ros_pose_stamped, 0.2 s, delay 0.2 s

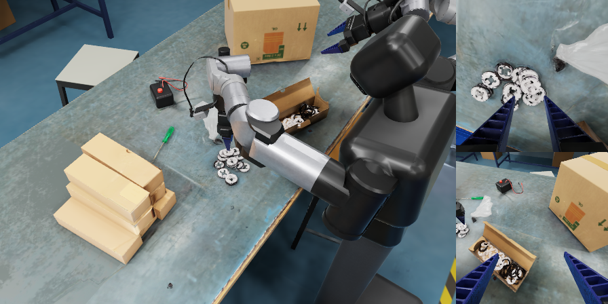R 342 -325 275, 78 20 -59, 27 -96 4, 103. L 454 69 52, -5 12 -99, 45 -89 -13, 47. Camera -51 758 984, 39 -53 -75, -80 -59 0
right_pose: {position: {x: 0.3422, y: -0.3247, z: 0.2748}, orientation: {x: -0.882, y: -0.130, z: -0.451, w: 0.046}}
right_gripper: {position: 0.1034}
left_pose: {position: {x: 0.4541, y: 0.0691, z: 0.0524}, orientation: {x: -0.971, y: -0.231, z: 0.013, w: 0.065}}
left_gripper: {position: 0.0473}

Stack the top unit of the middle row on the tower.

left_pose: {position: {x: 0.4539, y: 0.0705, z: 0.0261}, orientation: {x: -0.971, y: -0.230, z: 0.014, w: 0.064}}
left_gripper: {position: 0.0474}
